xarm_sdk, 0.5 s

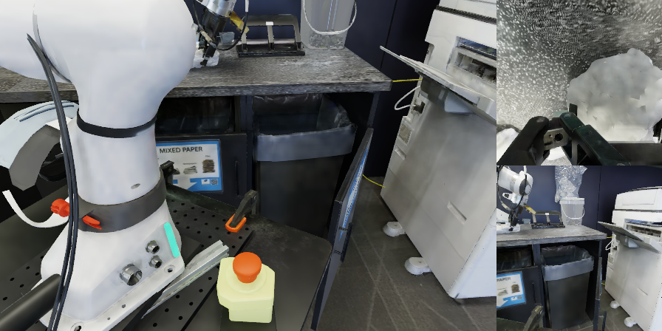R 685 374 29, -16 37 -91, -65 -73 -18, 63. Camera -225 -334 339, 72 41 -56, 49 -87 0
arm.set_servo_cartesian([685.1, 373.6, 29.2, -168.7, 21.1, -37.7])
arm.set_gripper_position(607)

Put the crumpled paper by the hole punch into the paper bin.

arm.set_servo_cartesian([687.1, 371.9, 29.5, -168.6, 21.2, -37.7])
arm.set_gripper_position(215)
